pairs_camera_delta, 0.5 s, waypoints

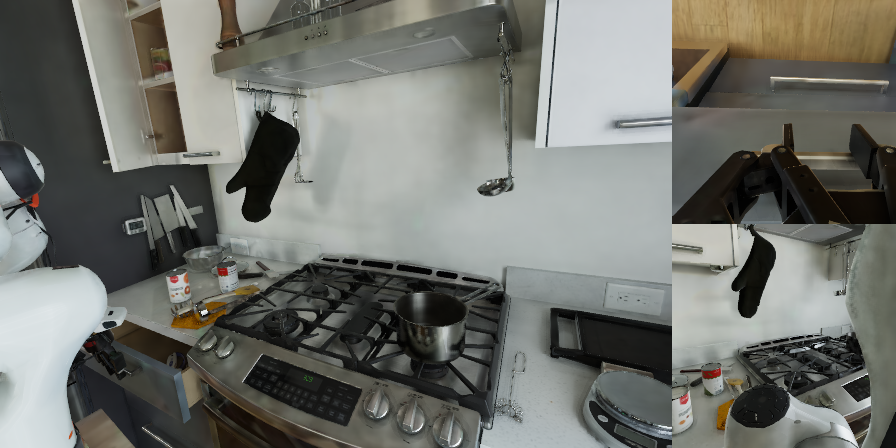R -659 448 985, 14 91 39, -88 -7 48, 46. Camera 546, -7 -97 -24

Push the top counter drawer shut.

position x=+39 y=-9 z=+71 rotation rx=+3.1 ry=+0.0 rz=-2.8 grip=-1
